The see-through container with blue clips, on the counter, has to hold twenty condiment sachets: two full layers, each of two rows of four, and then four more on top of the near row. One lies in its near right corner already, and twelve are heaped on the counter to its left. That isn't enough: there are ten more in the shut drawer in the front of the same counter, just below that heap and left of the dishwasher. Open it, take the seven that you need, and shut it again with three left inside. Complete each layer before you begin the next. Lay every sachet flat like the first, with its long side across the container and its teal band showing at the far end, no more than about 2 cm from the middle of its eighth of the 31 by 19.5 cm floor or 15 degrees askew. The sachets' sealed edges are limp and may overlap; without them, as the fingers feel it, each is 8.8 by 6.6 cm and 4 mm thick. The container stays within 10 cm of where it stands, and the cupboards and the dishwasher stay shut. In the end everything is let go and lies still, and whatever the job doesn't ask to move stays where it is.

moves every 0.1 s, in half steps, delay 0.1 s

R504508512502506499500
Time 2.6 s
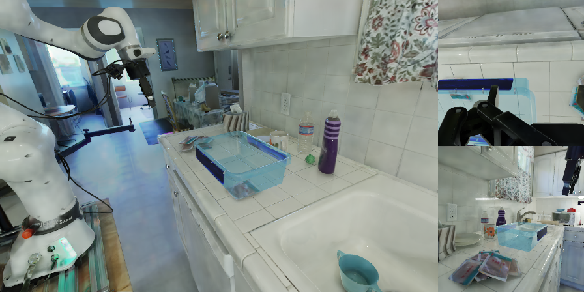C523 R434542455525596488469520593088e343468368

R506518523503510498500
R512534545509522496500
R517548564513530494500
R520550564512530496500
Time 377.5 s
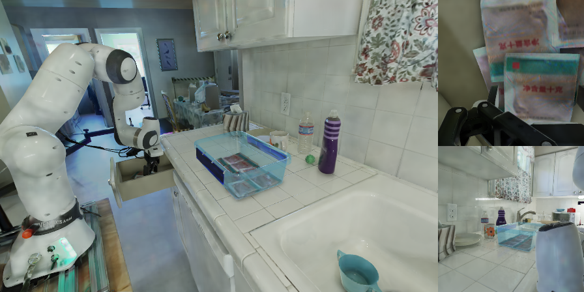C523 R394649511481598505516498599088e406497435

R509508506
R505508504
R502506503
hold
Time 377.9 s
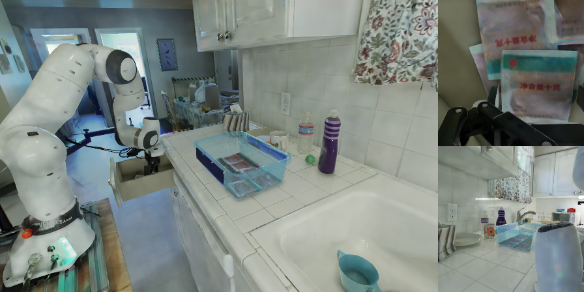C523 R395650512482598505516498599088e405498436

hold
hold
R501498494
R499498496
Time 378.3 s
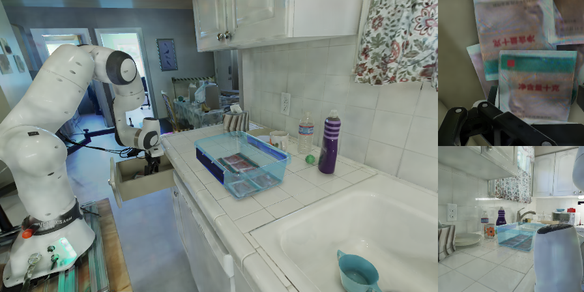C523 R395651513483598505516498599088e405498436

hold
hold
hold
R500502500504502495500
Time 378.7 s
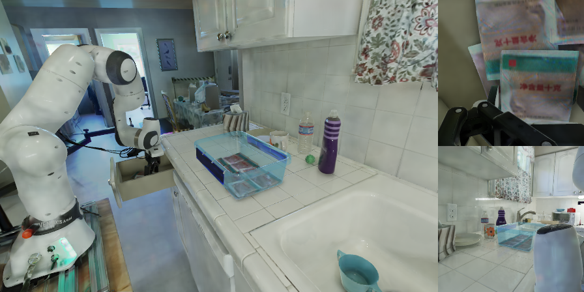C523 R395651512483598504516498599088e404498436

R503506501509504489500
R501506502508504490500
R497504499507502493500
R495500496505502497468
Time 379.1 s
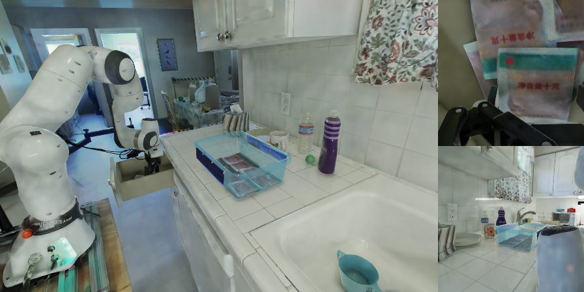C523 R396652513486599506517496598088e403498437

R499498496506500498468
R501498494504500499470
R501498494504500499480
R500498493504500499490
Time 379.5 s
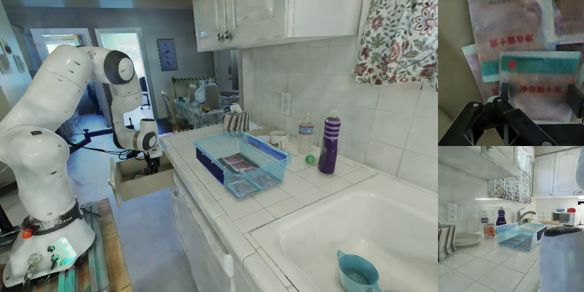C523 R396652513487599507518495598066e402498438

R500498493502500499491
R500496493500500500491
R501496494
hold
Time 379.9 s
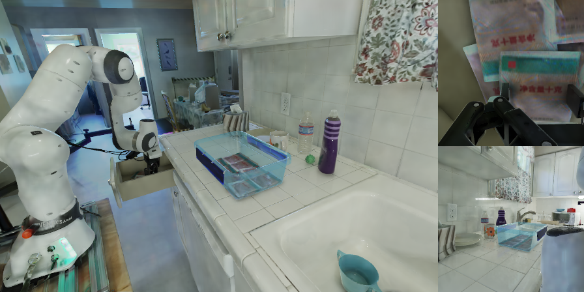C523 R396652513487599508518494598065e402498437

hold
hold
R500480500
R500464500
R499422496
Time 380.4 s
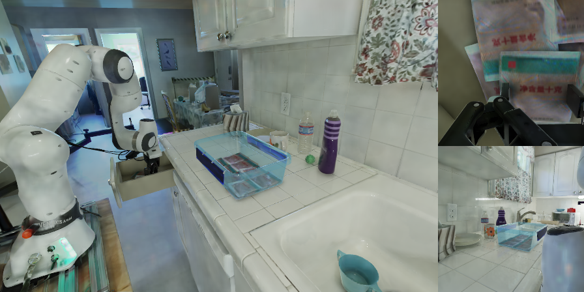C523 R396651513487599509518494598065e401497436

R498386490
R497364482498492501490
R500356478500484500490
R501368473502470499490
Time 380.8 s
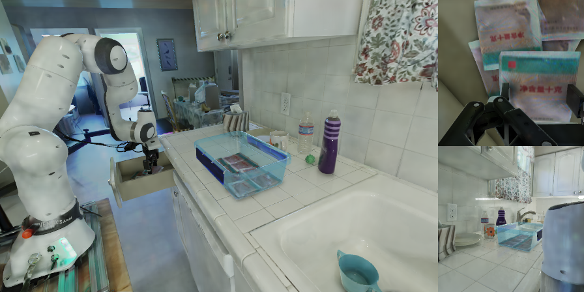C523 R397637513488599509516492598065e400489430

R501386473502458499490
R501400473502452499490
R501406477502448499490
R502408482503446498490
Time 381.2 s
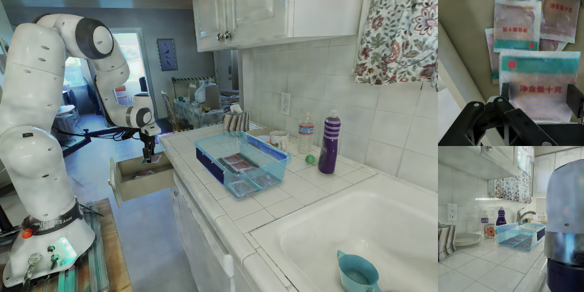C523 R399620510490599509495491599065e397478418

R503406483503446498490
R509406484503446498490
R514406485503444498490
R525410487503444498490
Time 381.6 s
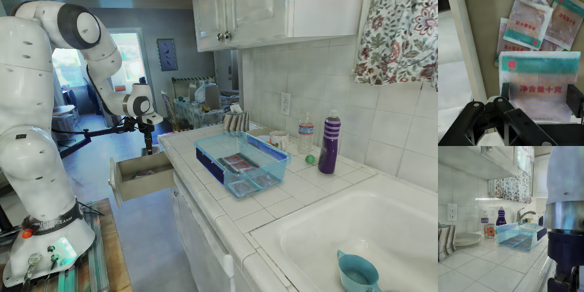C523 R401607508491599507468490594065e393472410

R536416489504444499490
R547426494504444499490
R555432498504444502490
R549446505504452502490
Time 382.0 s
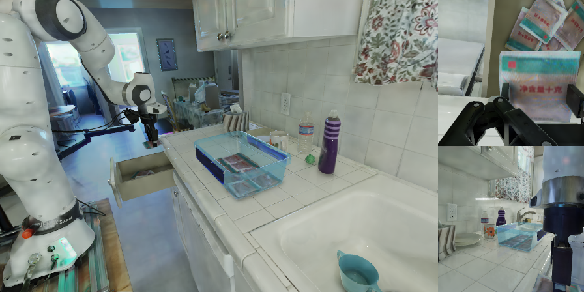C523 R409597504493600506443491581065e389468403

R540458512503460505490
R526468516503468505490
R515472519505474507490
R509476520505480507490
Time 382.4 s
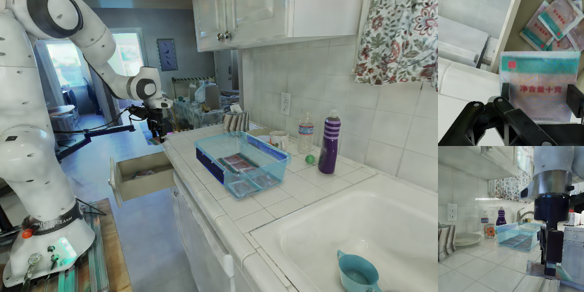C523 R417592503494600505428492569065e389467401

R506478520503484508490
R504478519503486508490
R506478520503486508490
R506478520503486508490
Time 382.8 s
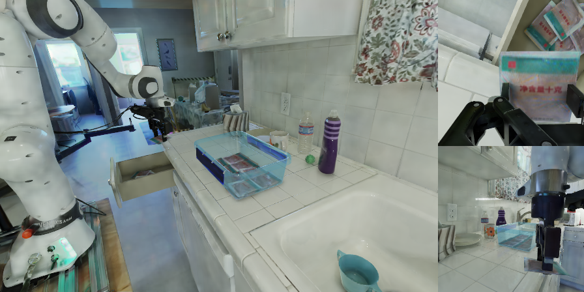C523 R419591503494600505423492563065e389467401

R506478520503486508490
R502480520503490508490
R498484521503492508490
R493486522503494508490
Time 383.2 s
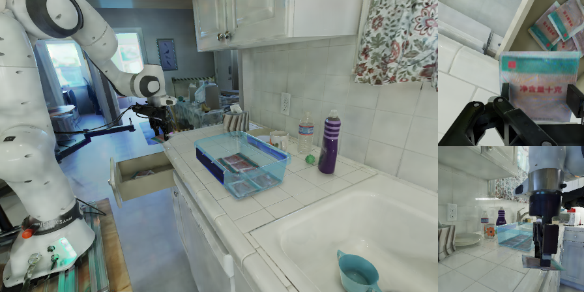C523 R421590502494600505420492560065e390467401

R492486523503496508490
R492486523503496508490
R492486523503496508490
R492488520503498508490
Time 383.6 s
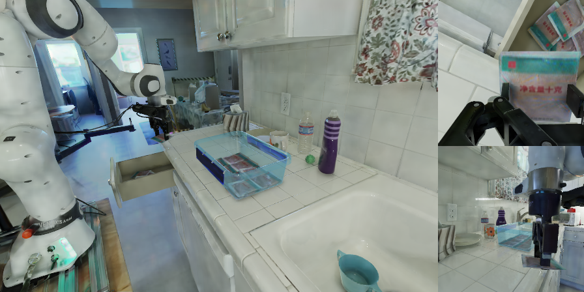C523 R421589503494600505419492559065e390468401

R494494516502500506490
R497502509
R499506506
R499506503
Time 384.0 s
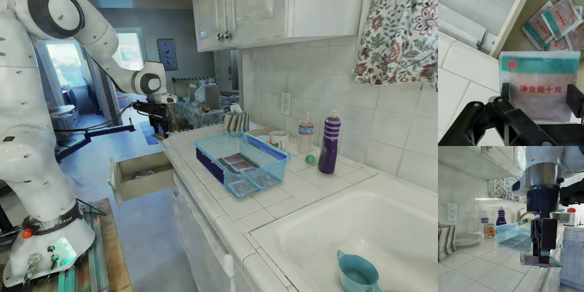C523 R420588505491599506419489558065e390468401

hold
hold
hold
hold
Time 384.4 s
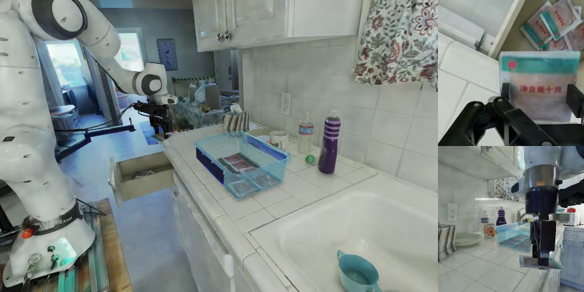C523 R420589505490599506419489558065e391468402

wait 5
R509494496501494497490
R518492495501488497490
R539482490502474496490
R559476486502464496490
R572470484503456493490
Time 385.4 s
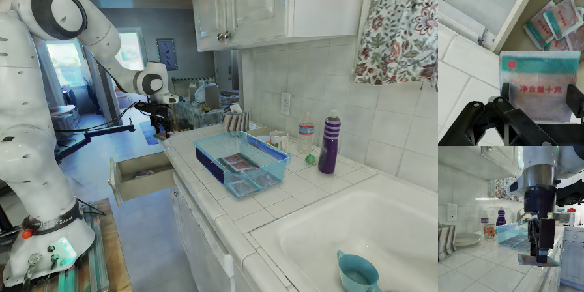C523 R423587505490599506415489552065e392468401

R578466483503450493490
R580466481503448493490
R581468480500446493490
R583470479500446493490
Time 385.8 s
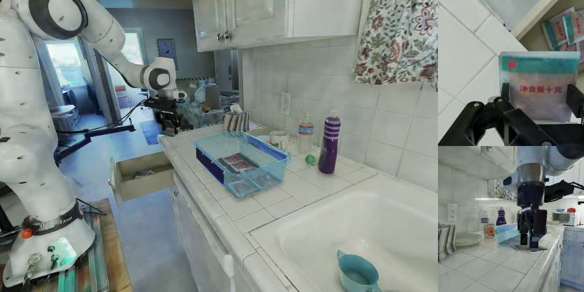C523 R434583503491599507405489530065e393468400

R583472476500446493490
R584478474500444493490
R584482471500444493490
R582484468500444493490
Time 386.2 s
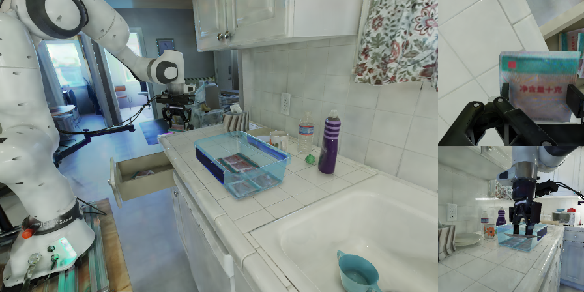C523 R445577500492599506400492503065e395468398

R581488466500446493490
R580490461500446493490
R580492457500444493490
R576494452500444493490
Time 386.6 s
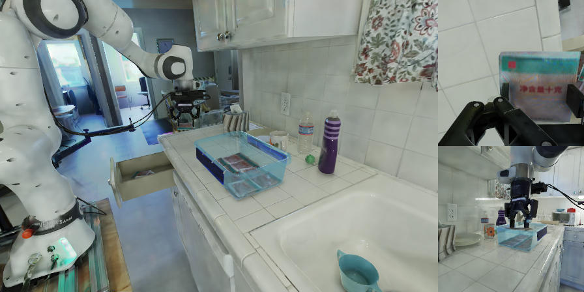C523 R456574494493600506403495476065e397468397

R576496448497444492490
R569498442497444492490
R567498439497444492490
R565500436498446494490
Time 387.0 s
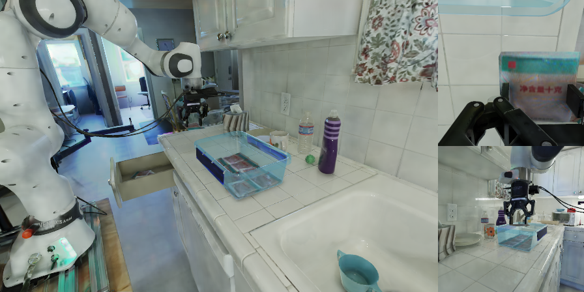C523 R466573487494600505413497450065e398468395

R561498431499446491490
R559498427499446491490
R557498424499444491490
R552498420496444491490
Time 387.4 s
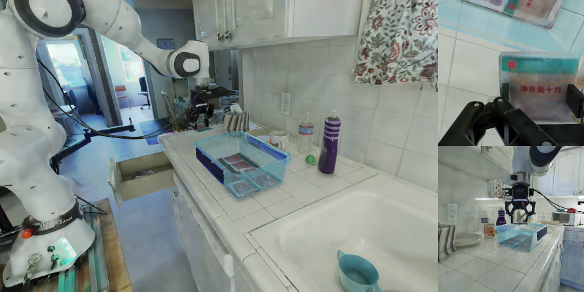C523 R475573478495600506430500429065e399468393

R550500417496444491490
R547502417496446491490
R546504415496446491490
R546504415496446491490
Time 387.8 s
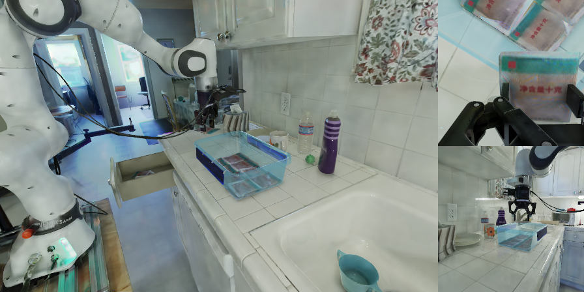C523 R483572468496600505452503412065e400468391

R548504415496444491490
R550504417496444491490
R548504418496446491490
R549504420494446492490
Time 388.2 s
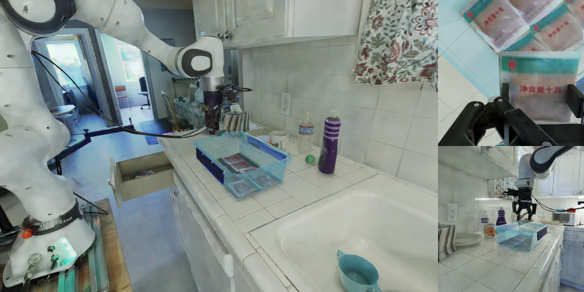C523 R490572457497600505477504403065e400467388

R549504420494446492490
R550504421496444491490
R551502423496444491490
R554504424496444491490
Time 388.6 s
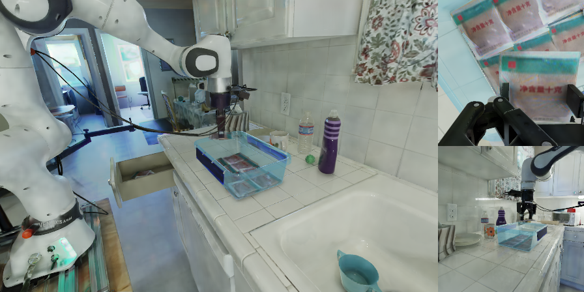C523 R497572446498600504505504400065e401467386

R555506425496446491490
R553516432497450492490
R553528439498452494490e589544351
R550538446502456496490e597554341
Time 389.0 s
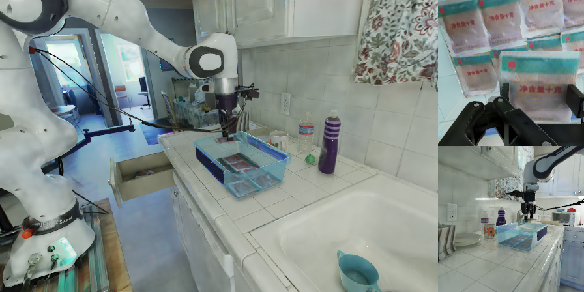C523 R503573436500600499527500404065e403468381

R551542450507460495490e595562339
R543546468512474496490e583564360
R529554490514486500490
R513560508511492502490
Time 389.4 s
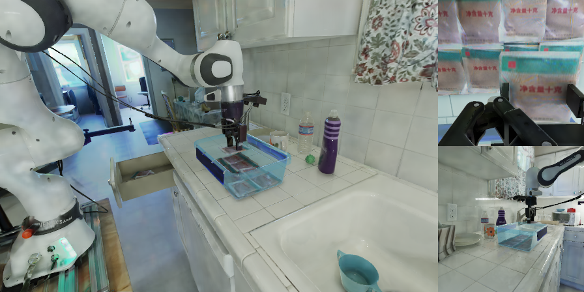C523 R508579426501600497543497410065e413474364

R507560517509496499490
R505556518505498497490e546548451
R506558515e545550452
R503560518
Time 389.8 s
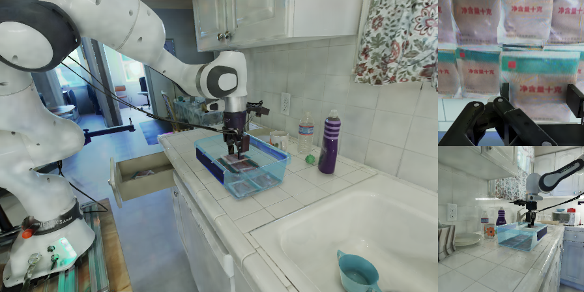C523 R509586425500600500546500411065e419479357

R499560516
R496562515
R496560512e534544464
R498554511504502495490e529542465
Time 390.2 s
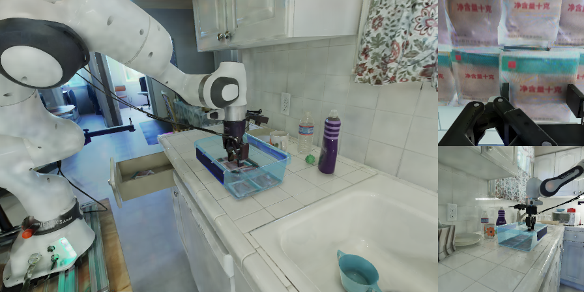C523 R508593425499600500546500411065e423484352

R496550512504502495490
R494542512505502497490
R492536510505502497490
R497528509504502495490e513528474
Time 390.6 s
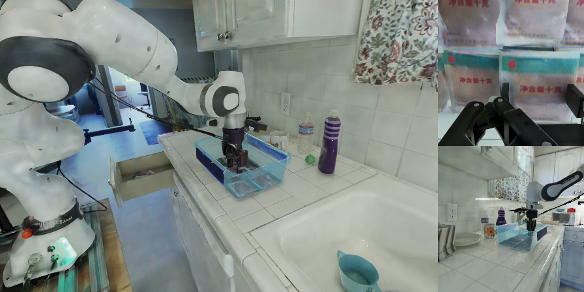C523 R507599425499600500545500411065e426489348

R498526508504500495490e513528474
R495526511504500495490
R491526508
R490526510
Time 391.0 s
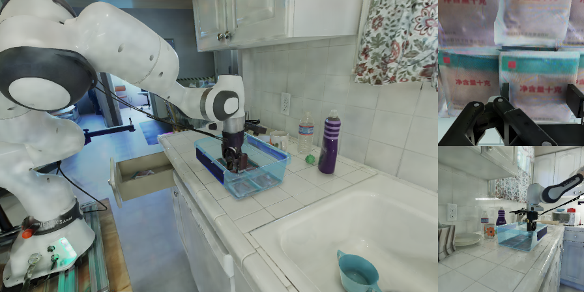C523 R506602424500600500545500411065e428491346

R492520510e508522480
R495516511e507518483
R496512512
R496510512
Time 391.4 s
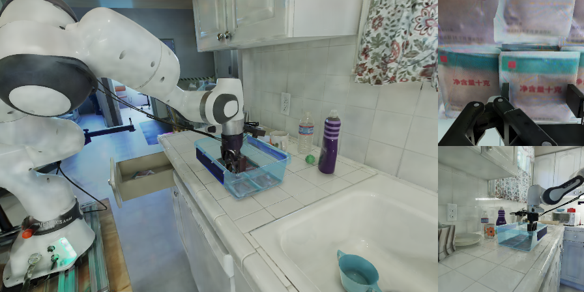C523 R506604424500600500546500411065e428493345

R497508509
R497508509
R497506509
R497504507
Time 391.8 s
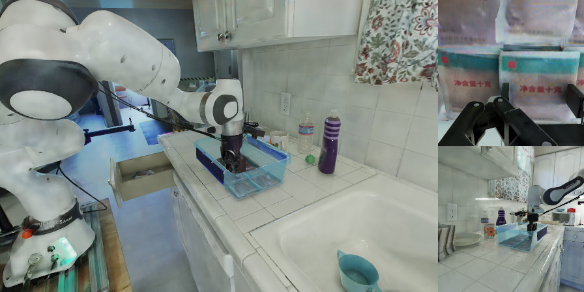C523 R505604424501600501545500411065e429494344

R501502504
hold
hold
hold
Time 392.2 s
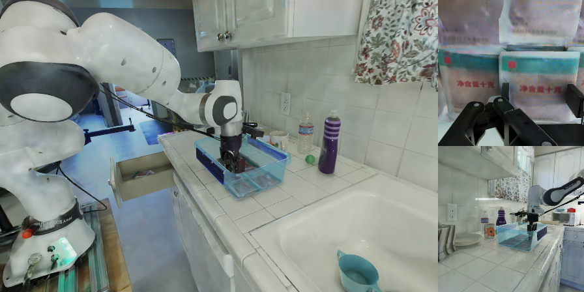C523 R505605425501600501545501411065e429494343

hold
hold
hold
R500500500500500500514
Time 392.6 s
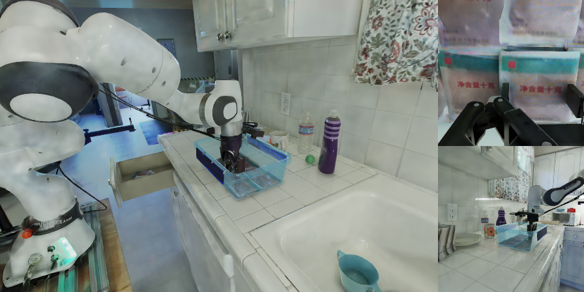C523 R505605425501600502545501411065e429494343

R500500500500500500507
R500500500500500500507
hold
hold
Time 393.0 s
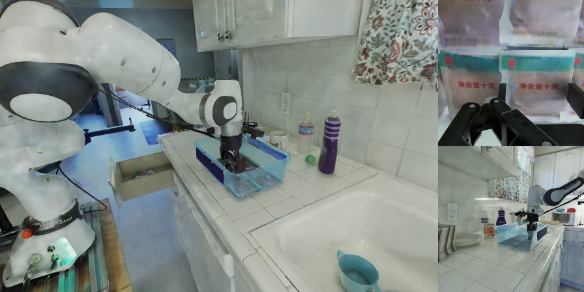C523 R505605425501600502545501411071e429494343

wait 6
R502482499
R503466501
R509420503
R515382504
R516350509e475470505
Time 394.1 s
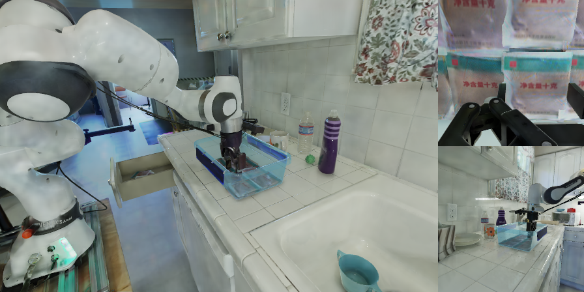C523 R506600427503600503545502411071e428493342

R516336513495498503500e479470515
R497362534496512505517
R476392553499524506517
R457436564499538506514
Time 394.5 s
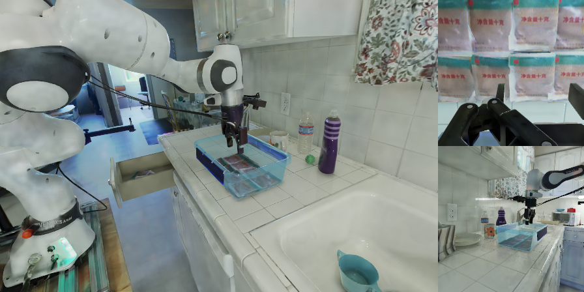C523 R508578431504600504542502409078e424489343

R447464571496548505505
R456482550495538506500
R455490551496540505500
R454494553498544504500
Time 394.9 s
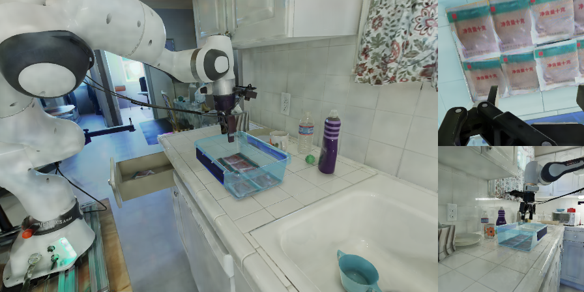C523 R502573441503600504524503403088e423486348

R464494542499536503500
R460494552499538503500
R456494560501544502500
R465492548500536500500
